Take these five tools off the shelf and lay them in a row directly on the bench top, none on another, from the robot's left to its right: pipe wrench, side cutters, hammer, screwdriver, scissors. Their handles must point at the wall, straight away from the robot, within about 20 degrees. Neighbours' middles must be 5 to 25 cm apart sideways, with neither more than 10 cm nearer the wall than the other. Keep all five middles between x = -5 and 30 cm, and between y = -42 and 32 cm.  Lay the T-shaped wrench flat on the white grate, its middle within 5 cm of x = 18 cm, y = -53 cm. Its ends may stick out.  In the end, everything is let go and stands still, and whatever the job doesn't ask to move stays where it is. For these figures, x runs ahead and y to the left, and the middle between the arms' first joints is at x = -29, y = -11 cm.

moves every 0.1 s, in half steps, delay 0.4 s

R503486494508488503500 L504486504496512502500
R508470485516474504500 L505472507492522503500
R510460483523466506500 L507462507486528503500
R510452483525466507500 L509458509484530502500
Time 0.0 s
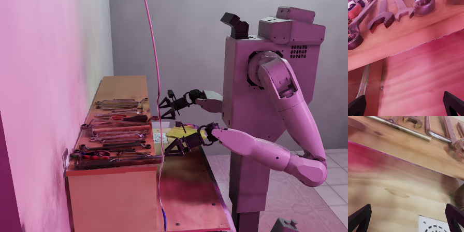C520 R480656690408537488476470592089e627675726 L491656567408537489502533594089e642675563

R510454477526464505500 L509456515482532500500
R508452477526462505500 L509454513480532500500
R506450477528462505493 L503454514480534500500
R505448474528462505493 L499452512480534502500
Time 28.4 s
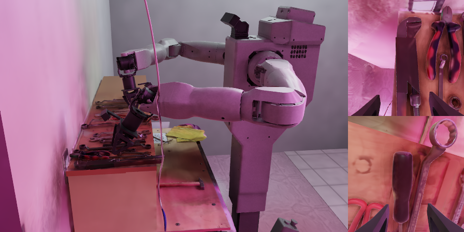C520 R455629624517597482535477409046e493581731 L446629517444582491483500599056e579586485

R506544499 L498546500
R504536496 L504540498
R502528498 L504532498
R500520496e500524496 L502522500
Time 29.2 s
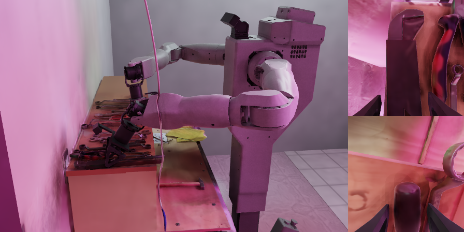C520 R461641626516597483531478407046e495587735 L440641517446584491484500599054e572588487

R498504500502502500460 L504510500500500500460
R500504498500500500469 L501508508504502500461
R500504500500500500470 L503508510504502498463
R498504500500500500470 L503508510504500498462
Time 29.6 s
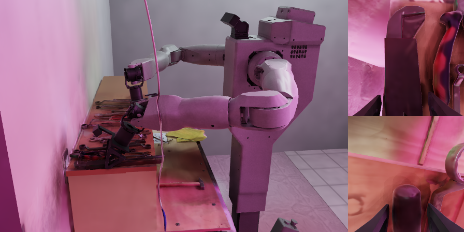C520 R461642625516597482531478407039e495590734 L440643516446583490484501599046e572589487

R500504500500500500470 L503508510504500498462
R512494505500504500490 L503498508
R523484508500508500490 L503488508
R525484509500514500490 L501460506500502502490
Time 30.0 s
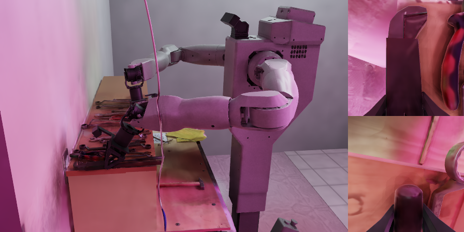C520 R461642625516597483531479407031e495590734 L440643515446583489483502599038e572589487

R519488510500518500490 L502438504499502506490
R507464509500512502490 L499412506501502508490
R501438506 L490386497497498514490
R494432501498506502490 L482398480494496516490
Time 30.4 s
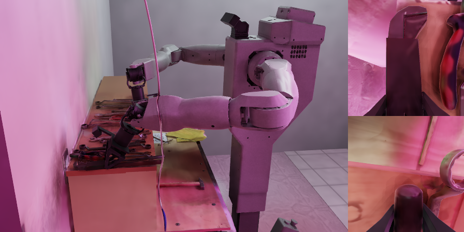C520 R464642625515597482527479406031e495590735 L440643515446584489482501598038e572589487

R492442497498512502490 L480426476495496514490
R496462500500512502490 L488460479495496508490
R500472502500508502490 L494474483495496506490
R500474502498508500490 L492470483495496508490
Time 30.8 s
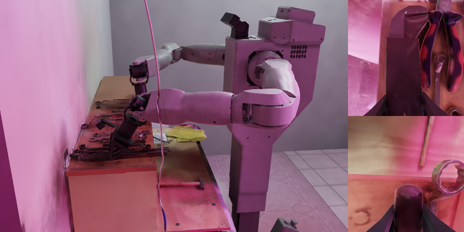C520 R466637627515597482519479404031e496588738 L443635521447584494486499599038e573587487

R498472502498508500490e501474506 L490468483495496508490
R496472502500508502490e501470506 L491470485497496506490
R496468502500506504490 L493476493
R498474500498506502490 L496486498
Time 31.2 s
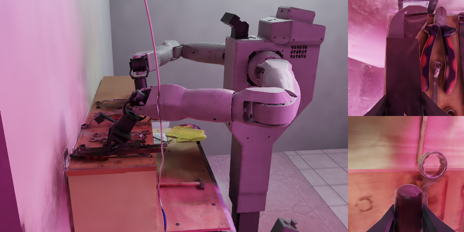C520 R466631626513597481513479403031e496584738 L442632520445583493486499599038e574586486

R498482502 L498498498
R498488502
R498488500
R500488500
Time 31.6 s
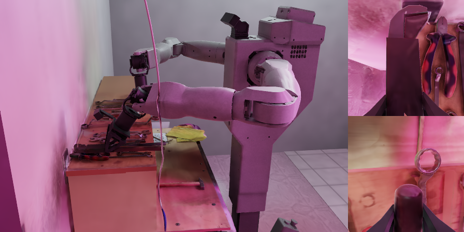C520 R466628626512597480508479402031e496580739 L441629518443582491485500599038e574586486

R498488500
R498488500
R498492500
R500496500
hold
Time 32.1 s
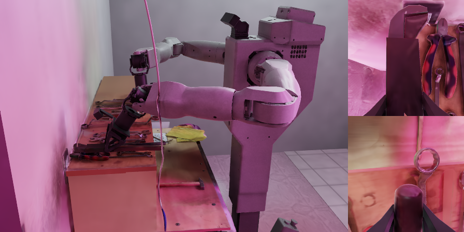C520 R466627626512597480507479402031e496580739 L441628518443582491485500599038e574585486

hold
R515496508500510500490 L512486523502512502490
R529494515498520500490 L523472551505522507490
R532492517498522498490 L528466561507526507490
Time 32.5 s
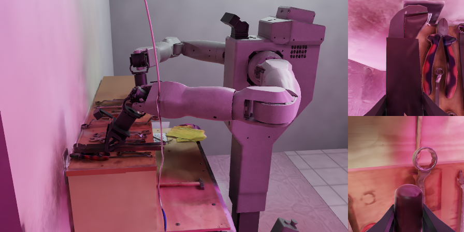C520 R466626626511597480507479403031e497580740 L441628518443582491485500599038e574585486

R536490522498526498490 L524464565507528509490
R544490523498528498490 L522468563505528511490
R542490522498524500490 L523476555505524507490
R544490523498526500490 L524484559506524505490
R554490526496528498490 L521484568505528507490
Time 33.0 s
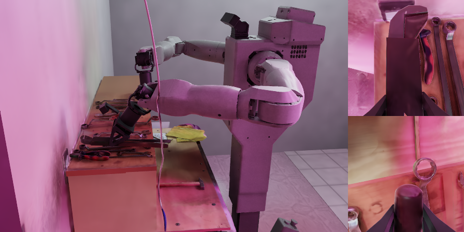C520 R471625629509597477493478403031e499579744 L444625527440580502499497600038e578585485

R548490523498524498490 L518484560505526507490
R550490527498524498490 L522490561506526505490
R557490528496528498490 L526494561506528505490
R554490524496524496490 L523496551504524502490
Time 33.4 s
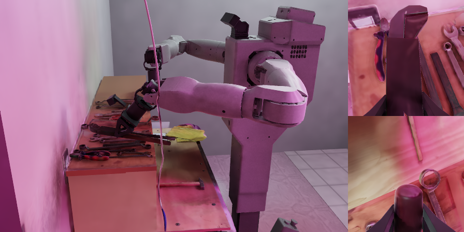C520 R480623633506596474473477407031e503579752 L448621539438577516517494598038e581585484

R552494527496524496490e530516537 L527500553504526500490
R554494528494530495490e534520542 L532502560504530500490
R552500525494524495490 L529504553504526500490
R555512530495524489490 L537508552504528498490
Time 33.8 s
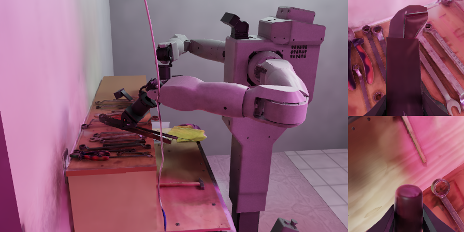C520 R492621638503596471456476414031e508578760 L452619551439574530536492593038e582585484

R557510528493528489490 L545508557504532498490
R544508523495522491490 L534506544504524498490
R540516520495520489490 L540506542504524498490
R538520518491526489490 L552508547504530498490
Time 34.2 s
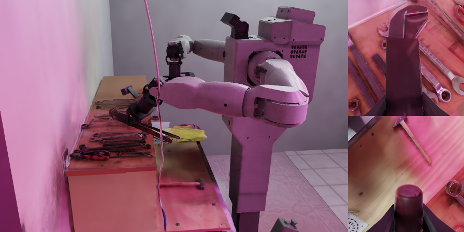C520 R502619642500595467440474425031e514581767 L458619561446573542554492584038e582585484

R534520518493522489490 L543506536504524498490
R534528520493520485490 L549508537504526496490
R529534511489522485490 L556512538502530498490
R525530511491518487490 L553512529502524496490
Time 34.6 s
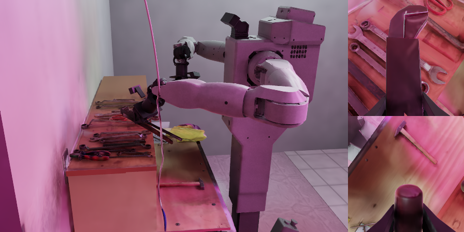C520 R511621646500593462426475438031e521584773 L466621570455573552569491572038e582585484

R525540513494518483490 L557518528503524494490
R518542506490522483490 L562524526502528496490
R516540506491520485490 L560524524502526496490
R517548508494520483490 L562532520503526494490
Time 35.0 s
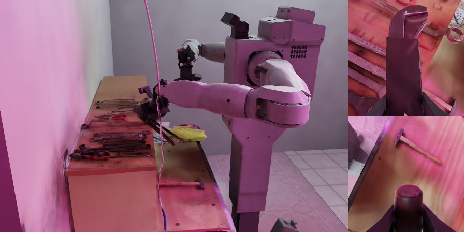C520 R517625649502590456415478452031e529589779 L475624576466573559581491558038e584585484

R512548501492520483490 L562540518502528496490
R508546501492520483490e525514513 L565546515501526494490
R508550499494520483490e519512510 L561554512501524492490
R500544498495520487490 L557558510501526494490
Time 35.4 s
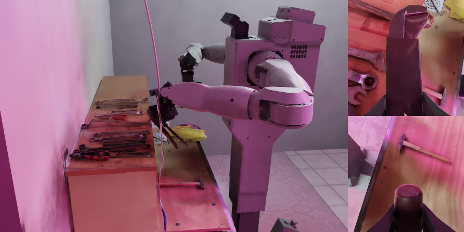C520 R520633650504586450407484466031e536595784 L486628580478574564590491542038e586586483

R496544496495522487490 L556562508499526494490e508524501
R506536499497512488490 L541542508501516492490e506522501
R506538499499512488490 L544550506501520494490e506524501
R496542496499520488490 L554572503499526494490
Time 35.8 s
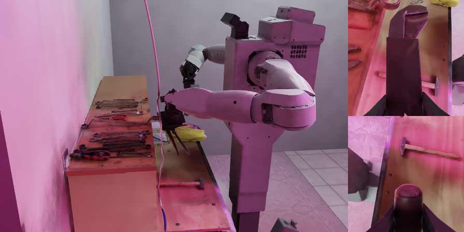C520 R521641649505583444402493481031e541598786 L496637582490575565597491524038e589587483

R499552494497522486490 L562588500497528492490
R507536495499512490490e498504498 L544554502499516490490
R503542492499518488490e494508495 L530538503500522496490
R487550489499528486490 L530544499500534502490
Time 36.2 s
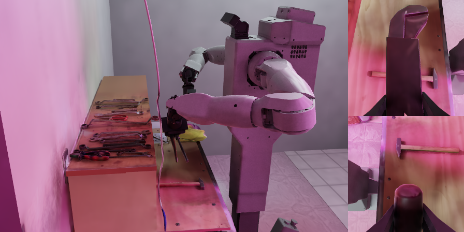C520 R520648649503581442400499494031e542602786 L501644582498577564599494511038e589590483

R489564487500532482490 L539564492496538500490
R497576490502534478490 L541568488496538498490
R497572490502534480490 L541564488498538500490e491532507
R491568489502534482490e488532481 L535560487498538502490e493534505
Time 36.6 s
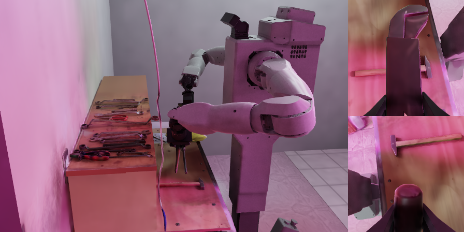C520 R518657649500581441401507510031e543605786 L508656580509579560600494493038e589592484

R491568489504534482490e482528478 L542570482498542502490e495534508
R483564488506534484490 L555586477496546500490
R477562486505534486490 L554582481498542498490
R481566486508534485490 L546566485498538498490
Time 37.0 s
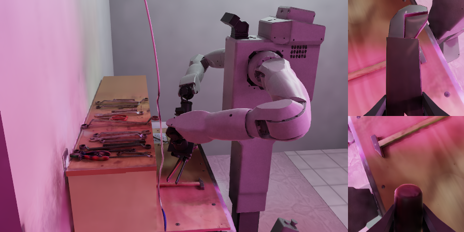C520 R515671648495583444408518536031e543613783 L512667576520583553595498469038e586595484

R485568488508534483490 L530556481500536502490
R477562486508534485490 L530558479500538502490
R471560487510534485490 L533560471498538500490
R467558487510532483490 L531560469498536500490e501530506
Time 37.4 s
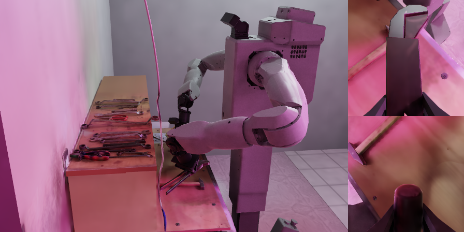C520 R510682647489585449421524556031e540618779 L519680571530585543582499443038e585599485

R457550486510532485490 L524556466498536500490e503532506
R451544487512534485490 L524560460498540500490
R449536485509530487490e458514454 L526564460496538496490
R453528483507524489490e458504458 L521552470499532494490
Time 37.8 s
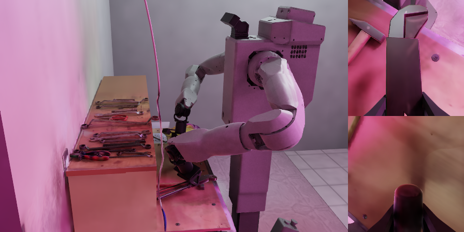C520 R505695647487590459441526576031e537626773 L522691564536588531563502422038e583602486

R459514490507516495490 L510534483500522498490
R465510490504512496490 L505528490500518496490
R475512489505512494490 L507528493501516494490
R479512490505510494490e472494475 L507528495499514494490
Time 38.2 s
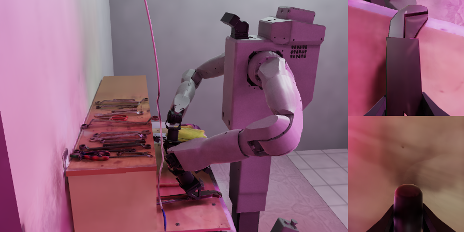C520 R494706646489595471467524591031e531632764 L524702553541590516536501407038e582607488

R481508490504508496490e474490479 L508522499501512494490
R483500492 L510516503500508496490
R491504493 L514518503
R503514494 L518520506
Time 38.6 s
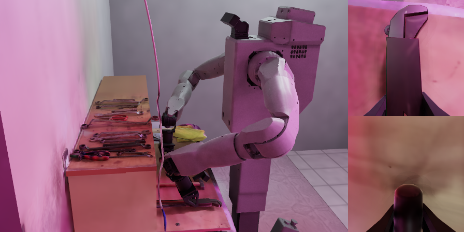C520 R488708645491597476476521595031e526632759 L522707549543590509522500402038e580610489

R505518494 L517522508503498494490
R504520496 L515522510503498494490
R507518495 L515520510
R508514497 L515514508
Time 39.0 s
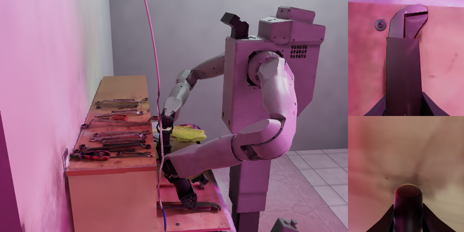C520 R485709645491597478479520596031e523631757 L522709548543590506517499401038e578611490

R507508495 L517510508
R504504496 L518508506
R505504494 L518508506
R506504497 L516508506
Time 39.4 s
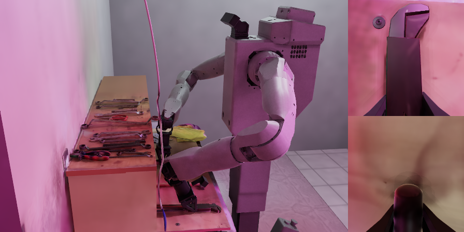C520 R484711644490597478479520596031e523632756 L522712548544590507517499401038e577612491

R507504495 L516508506
R504502496 L514506505
L510504505
L504502502
hold
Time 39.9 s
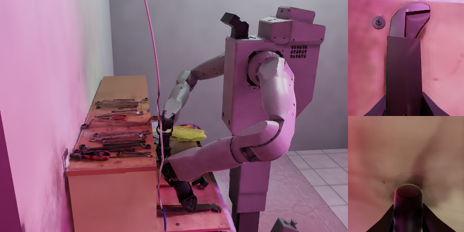C520 R485712644491597478479520596031e523632756 L522712548544589507517499401038e577612491

hold
hold
R500500500500500500515 L500500500500500500519
R500500500500500500515 L500500500500500500519
